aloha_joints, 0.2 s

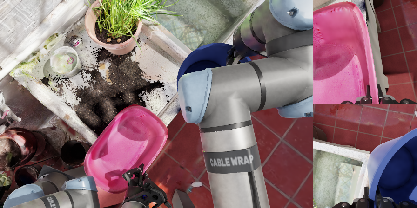R joints -59 -103 -71 -86 88 126, 613 -103 368, 16 5 -99, -98 10 -15, 12. L joints -146 -82 -145 -29 124 -23, 218 15 110, 58 14 -80, -34 -85 -40, 10. Camera 319 1 960, 15 6 -99, 36 -93 0
[-2.548, -1.426, -2.527, -0.504, 2.165, -0.410, 0.11, -1.030, -1.799, -1.247, -1.501, 1.530, 2.206, 0.13]

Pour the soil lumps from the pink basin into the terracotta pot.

[-2.548, -1.426, -2.527, -0.504, 2.165, -0.410, 0.00, -0.971, -2.048, -1.027, -1.593, 1.595, 2.327, 0.00]
